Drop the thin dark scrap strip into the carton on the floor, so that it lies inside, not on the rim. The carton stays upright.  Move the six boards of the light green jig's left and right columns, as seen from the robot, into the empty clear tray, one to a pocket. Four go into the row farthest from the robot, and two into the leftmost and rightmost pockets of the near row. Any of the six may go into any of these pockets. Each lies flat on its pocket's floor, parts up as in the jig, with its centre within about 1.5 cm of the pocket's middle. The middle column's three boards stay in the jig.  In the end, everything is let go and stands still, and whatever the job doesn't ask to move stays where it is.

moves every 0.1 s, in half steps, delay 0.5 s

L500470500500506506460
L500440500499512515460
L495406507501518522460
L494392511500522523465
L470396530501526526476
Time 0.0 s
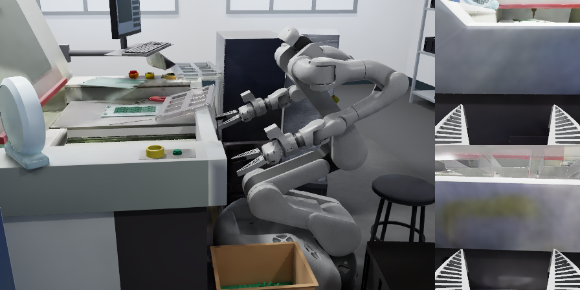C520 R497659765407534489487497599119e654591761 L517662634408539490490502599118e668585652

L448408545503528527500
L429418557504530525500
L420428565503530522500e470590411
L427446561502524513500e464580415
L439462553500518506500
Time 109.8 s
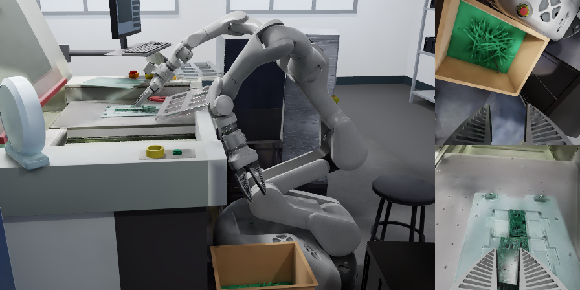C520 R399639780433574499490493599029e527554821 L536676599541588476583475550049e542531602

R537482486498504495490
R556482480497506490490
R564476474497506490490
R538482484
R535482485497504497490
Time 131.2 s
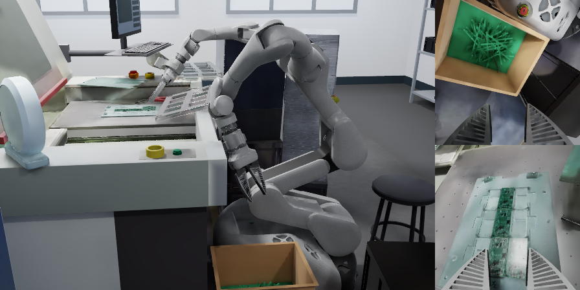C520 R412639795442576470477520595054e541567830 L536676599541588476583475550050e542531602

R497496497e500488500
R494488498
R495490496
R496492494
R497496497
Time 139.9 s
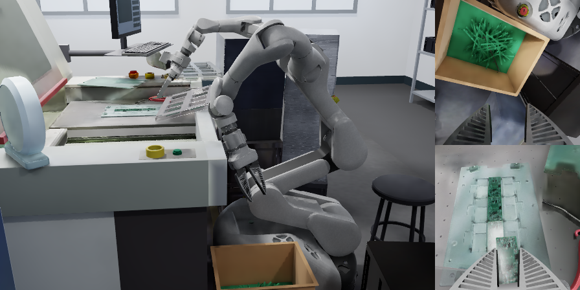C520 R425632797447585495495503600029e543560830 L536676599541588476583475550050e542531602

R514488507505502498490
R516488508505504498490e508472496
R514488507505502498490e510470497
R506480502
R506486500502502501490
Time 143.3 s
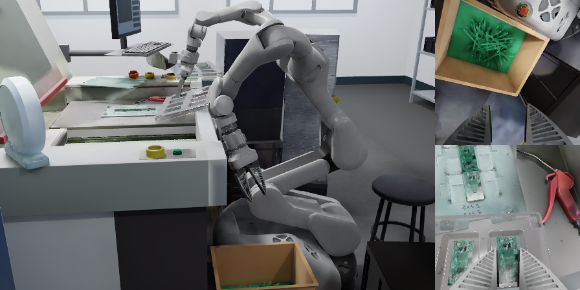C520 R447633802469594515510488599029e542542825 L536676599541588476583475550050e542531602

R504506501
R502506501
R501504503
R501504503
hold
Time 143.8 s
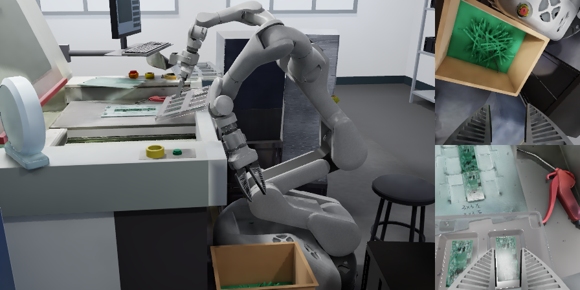C520 R447635802469594515511488599034e543542826 L536676599541588476583475550050e542531602

hold
hold
hold
R494474498
R488448498
R500420500500500500526
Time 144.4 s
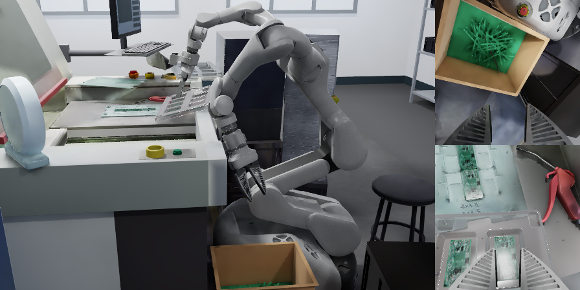C520 R448635802469594515511488599033e543542826 L536676599541588476583475550050e542531602

R522408504500500500526
R526410509501502503514
R526420509e540434478
R513452507e526448480
R497470501
R497490497
R499494497
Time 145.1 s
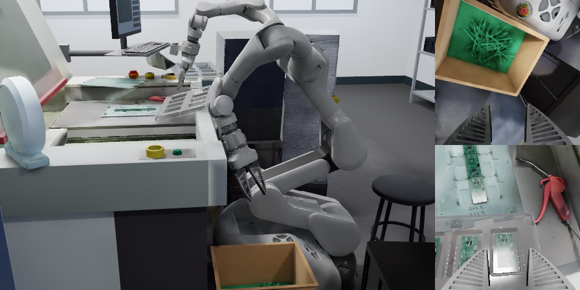C520 R450621801470595514510489599057e544536823 L536676599541588476583475550050e542531602

R499494497
R499494496
R499496497
hold
hold
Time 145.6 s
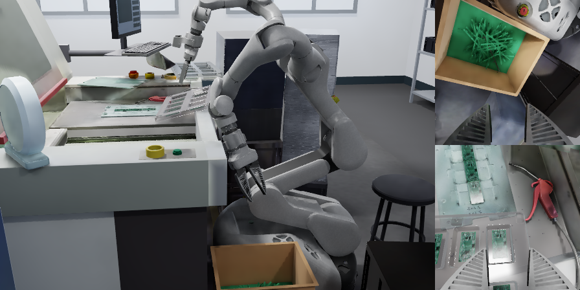C520 R453614803470594515511488599058e549529821 L536676599541588476583475550050e542531602

hold
hold
hold
hold
hold
hold
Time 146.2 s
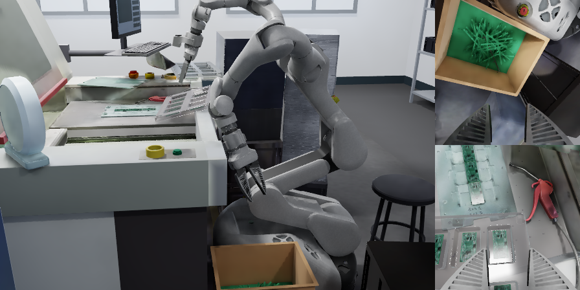C520 R453613803469594515511488599058e549528821 L536676599541588476583475550050e542531602

hold
hold
hold
hold
hold
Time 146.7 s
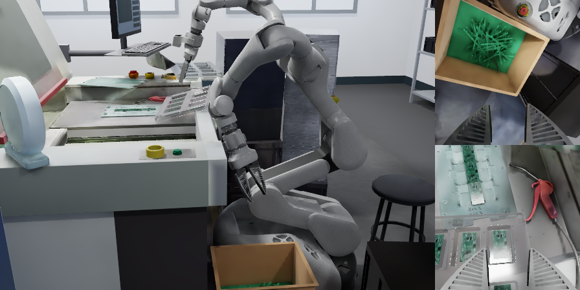C520 R453613803469594515511488599058e549528821 L536676599541588476583475550050e542531602

hold
hold
hold
hold
hold
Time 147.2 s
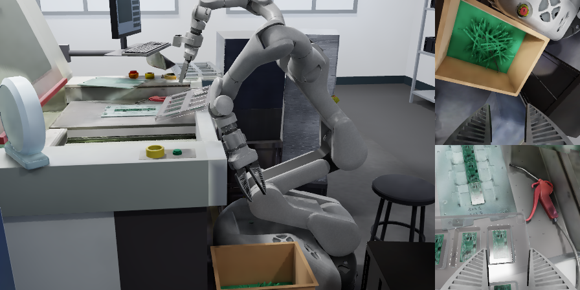C520 R453613803469594515511488599058e549528821 L536676599541588476583475550050e542531602

done
